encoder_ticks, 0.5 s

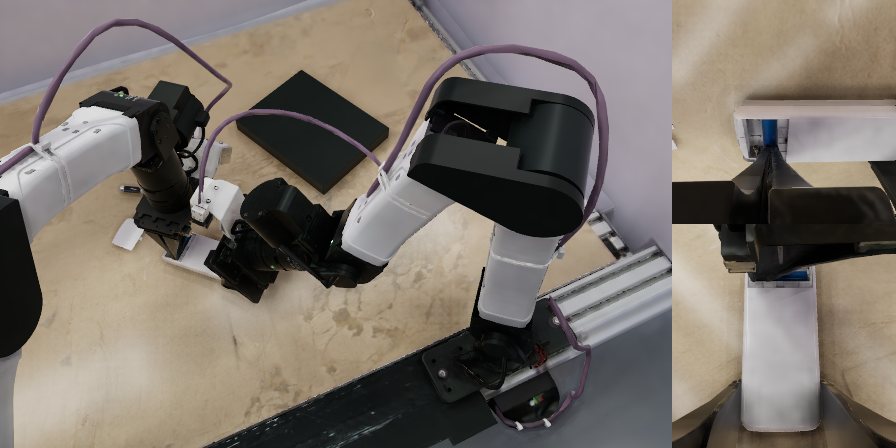R joints 50 96 28 36 2 -1, 264 -32 21, 59 60 -55, 72 -69 1, 54. L joints -40 131 105 -61 0 2, 318 36 27, 2 -1 -100, -68 -73 -1, 0. Camera -133 -23 731, 48 -20 -86, -41 -91 -1
2619,3145,2371,2456,2072,2033,54,1588,3539,3245,1356,2050,2073,0

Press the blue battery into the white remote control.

2621,3143,2377,2435,2073,2035,13,1592,3562,3410,1194,2042,2160,15
